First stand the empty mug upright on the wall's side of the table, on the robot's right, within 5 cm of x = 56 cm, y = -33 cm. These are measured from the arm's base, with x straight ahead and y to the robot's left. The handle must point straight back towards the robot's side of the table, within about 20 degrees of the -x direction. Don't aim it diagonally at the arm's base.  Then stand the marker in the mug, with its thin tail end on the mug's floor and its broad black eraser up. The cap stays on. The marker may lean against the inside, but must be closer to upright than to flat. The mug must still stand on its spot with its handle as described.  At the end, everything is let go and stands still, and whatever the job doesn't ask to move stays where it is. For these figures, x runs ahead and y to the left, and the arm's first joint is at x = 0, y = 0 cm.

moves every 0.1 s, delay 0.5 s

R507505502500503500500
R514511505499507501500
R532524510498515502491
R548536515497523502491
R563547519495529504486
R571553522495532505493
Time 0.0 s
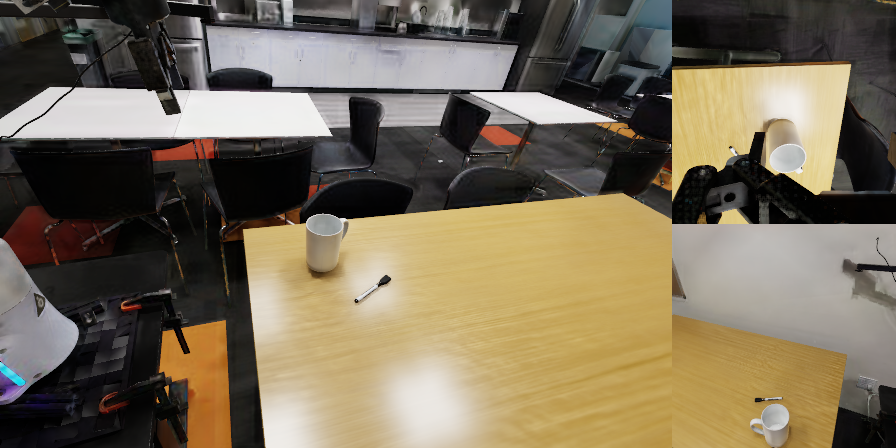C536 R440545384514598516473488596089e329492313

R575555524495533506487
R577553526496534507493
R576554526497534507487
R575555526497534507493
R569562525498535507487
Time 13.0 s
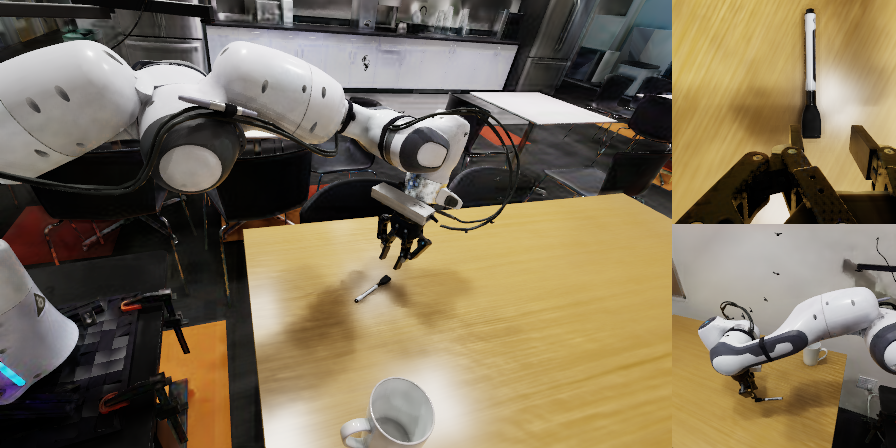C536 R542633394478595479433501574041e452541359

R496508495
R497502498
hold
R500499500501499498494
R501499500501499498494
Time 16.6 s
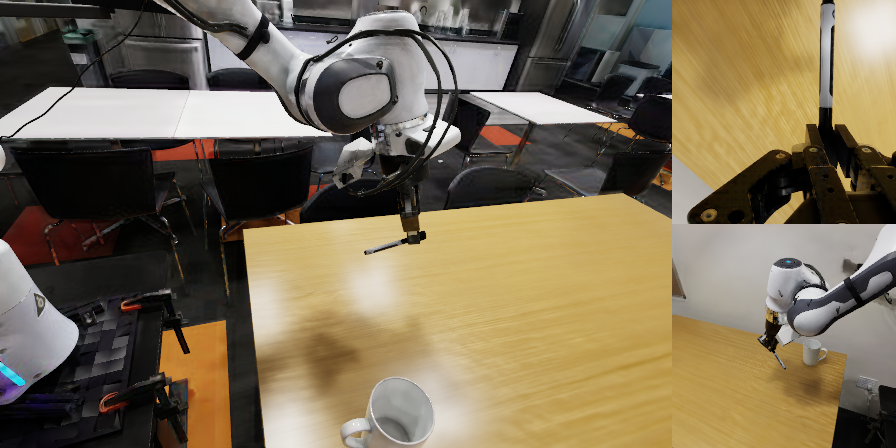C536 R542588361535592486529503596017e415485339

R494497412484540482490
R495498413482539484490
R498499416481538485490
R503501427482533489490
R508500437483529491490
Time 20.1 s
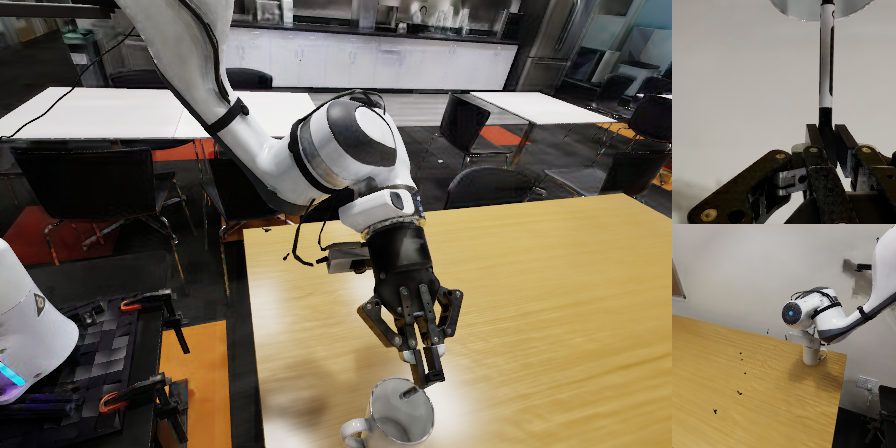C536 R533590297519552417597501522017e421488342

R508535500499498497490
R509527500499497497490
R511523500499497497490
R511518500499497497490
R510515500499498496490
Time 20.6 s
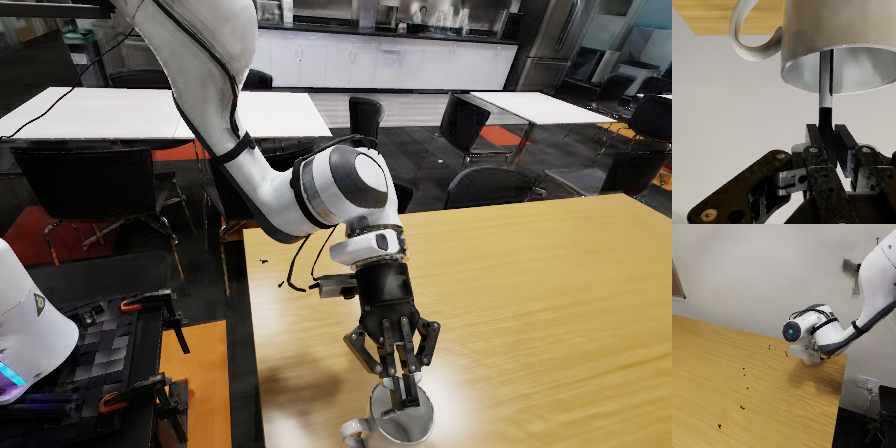C536 R530608298516554417598502521017e427493344

R510511500499498496490
R510508500499498496490
R510507500499497497490
R510506500499497497490
R509506499499497497490
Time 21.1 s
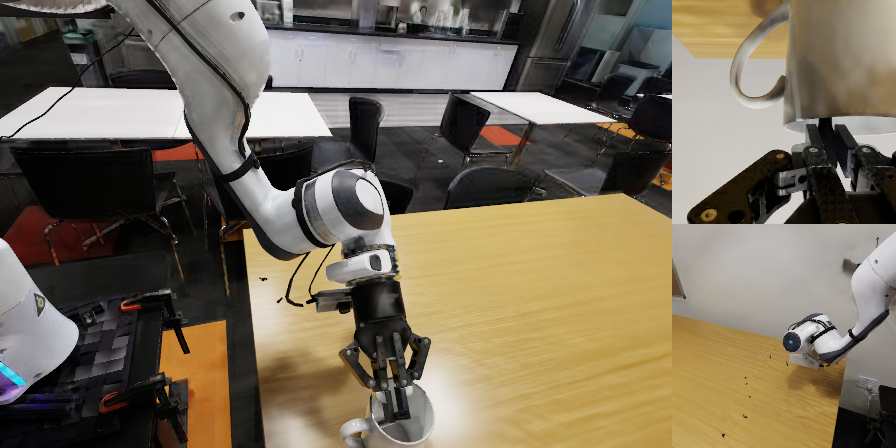C536 R530614298516554417598503521017e431497345

R509506499499497497490
R507506499500498498490
R505505499
R503502498
R502500498
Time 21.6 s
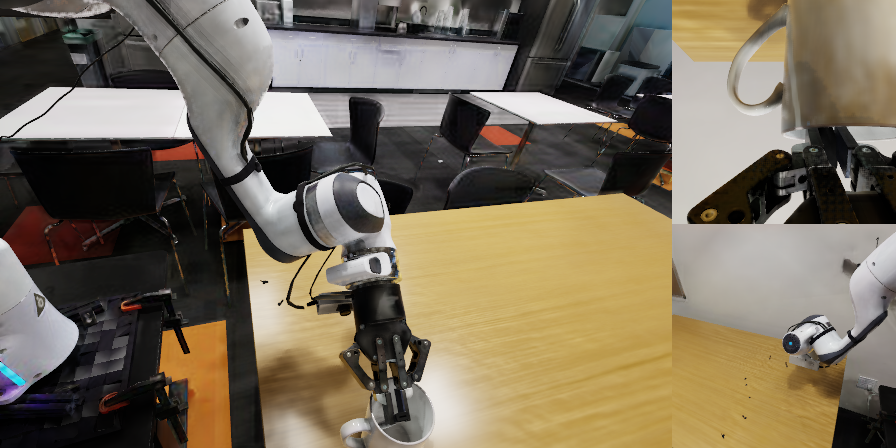C536 R531615298517553417598502522017e432497345

hold
hold
hold
hold
hold
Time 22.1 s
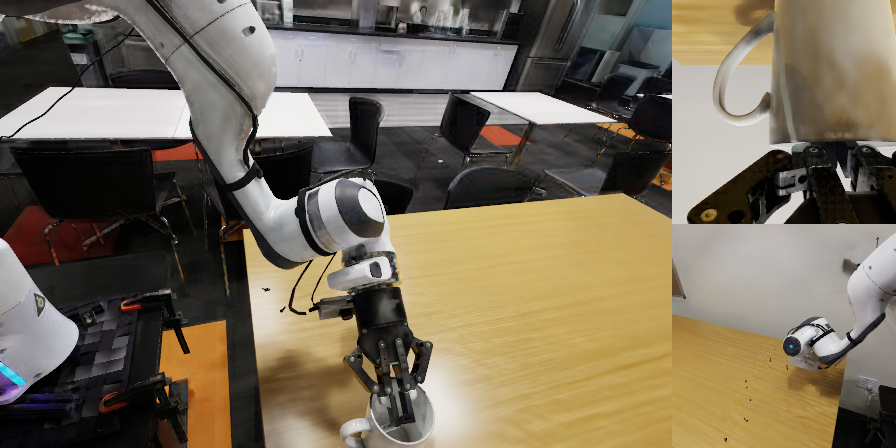C536 R533617298520552417597500523017e433499345

R499499501500500500514
R499499501500500500514
R498494503500500500514
R498490505500500500505
R497478509504500501500
R495467513508500502500
R492456517519500506509
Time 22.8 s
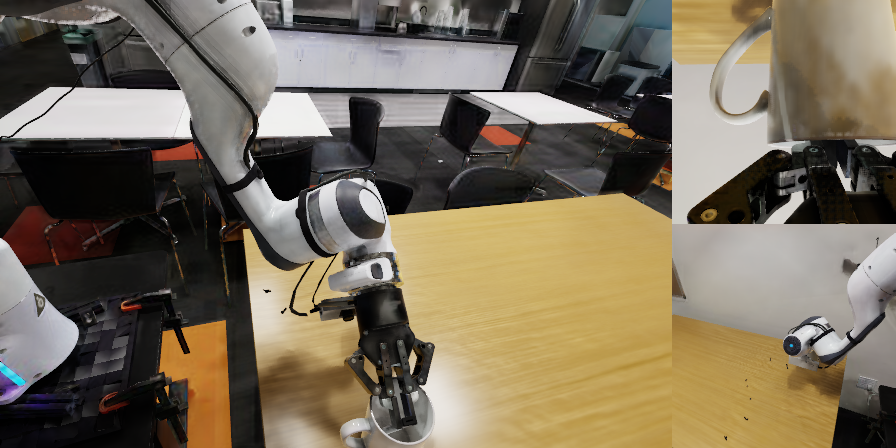C536 R533617298520553417597500523021e433498345

R487450519530501509509
R484448519538500512514
R483448517542499512508
R483460515535499510511
R484472515528498508505
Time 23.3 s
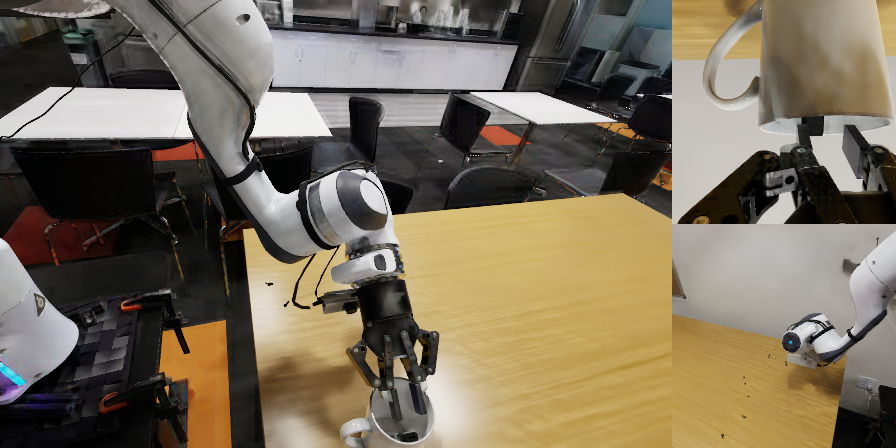C536 R535611300520557420597499524033e429495343

R486489515517498506500
R489501515510498504500
R490506514506499504500
R491507512504499503500
R491507510504499503500
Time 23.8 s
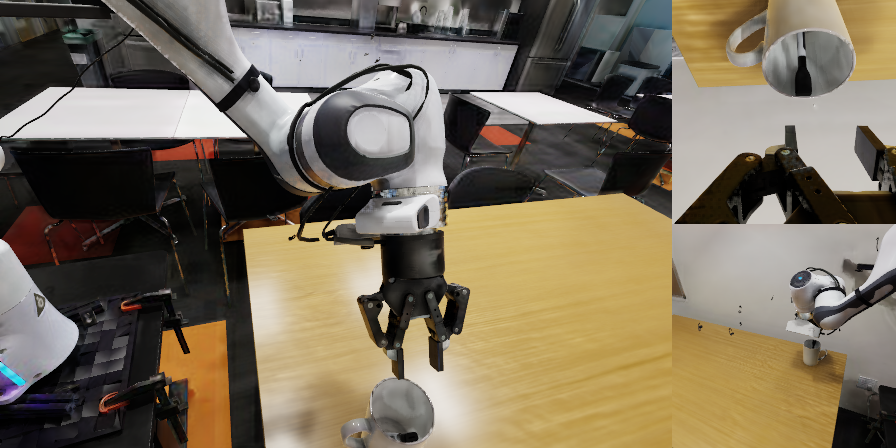C536 R533594304512585449598499521050e417486335

R491506508503500503500
R493504506503500502500
R495502503
R496500501
R497499500
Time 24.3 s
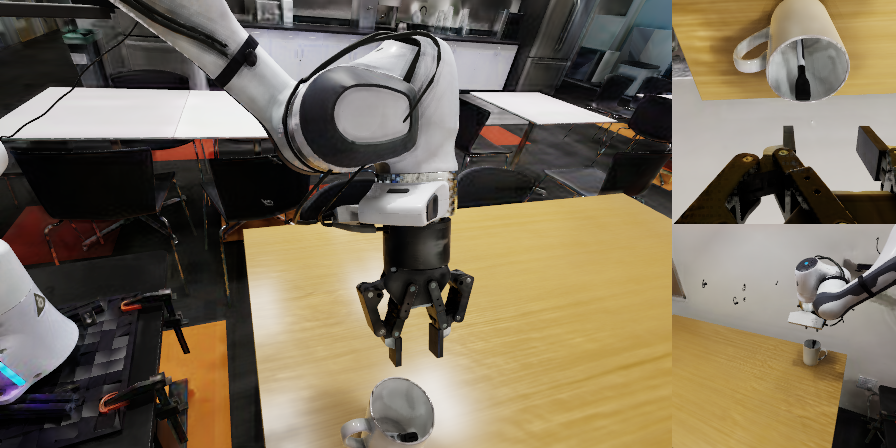C536 R532592307511590458597499523051e414484333

R498498500
R499498500
R499498500
hold
hold
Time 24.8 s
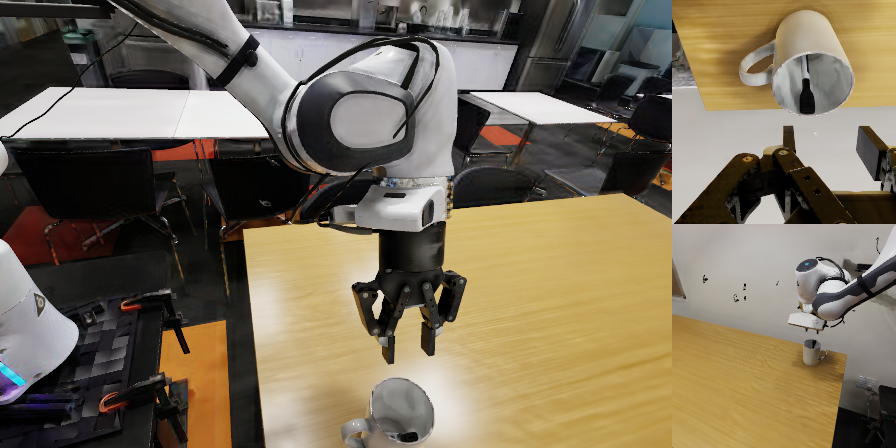C536 R530593308509591460597500523051e414484333

hold
hold
hold
hold
hold
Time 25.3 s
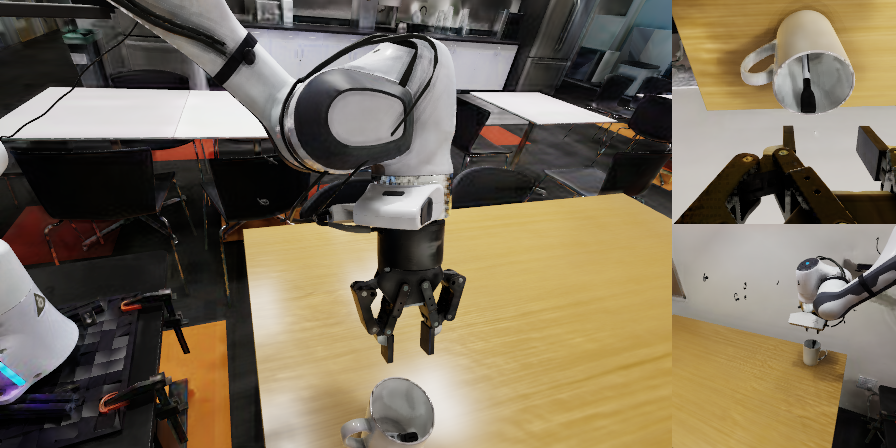C536 R530593308509591460597500523051e414483333

hold
hold
hold
hold
hold
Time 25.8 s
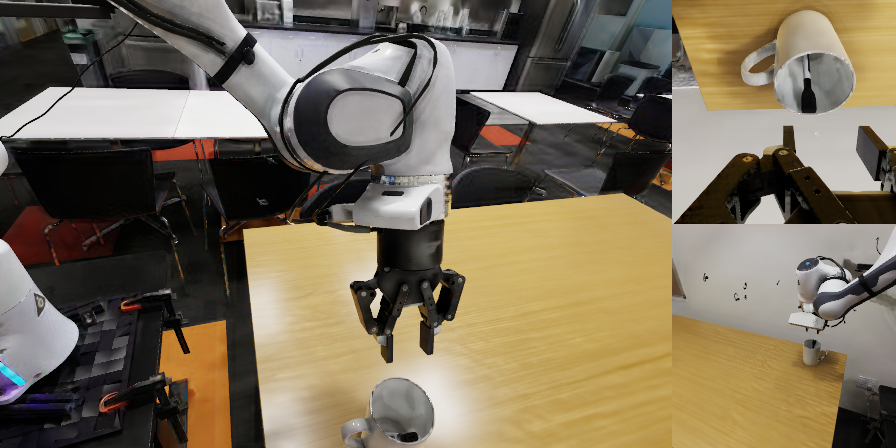C536 R530593308509591460597500523051e414483333

hold
hold
hold
hold
hold
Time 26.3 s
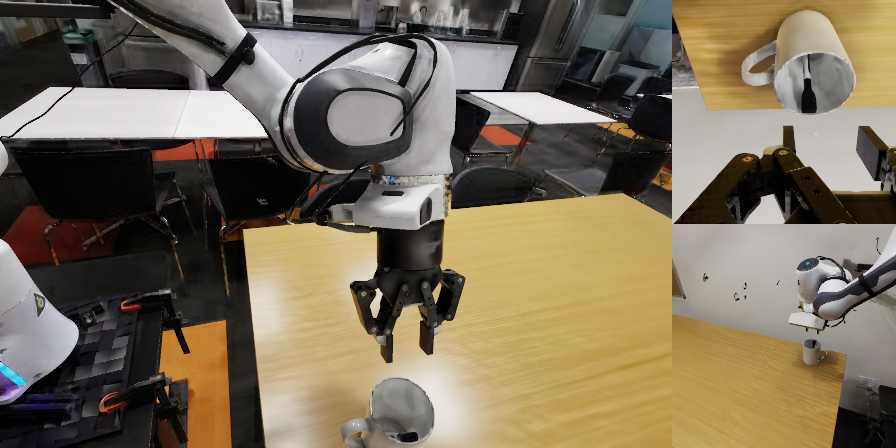C536 R530593308509591460597500523051e414483333

done
